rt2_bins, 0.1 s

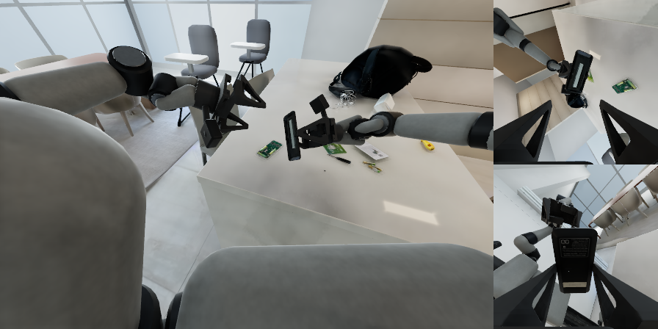R 439 -76 191, -22 97 11, 64 23 -73, 58. L 425 43 261, 11 -89 -45, 30 46 -83, 79. Base. Camera 63 61 459, 71 -1 -71, -2 -100 0

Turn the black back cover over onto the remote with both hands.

0 131 128 123 120 119 136 112 124 137 128 135 136 138 30 128 128 128
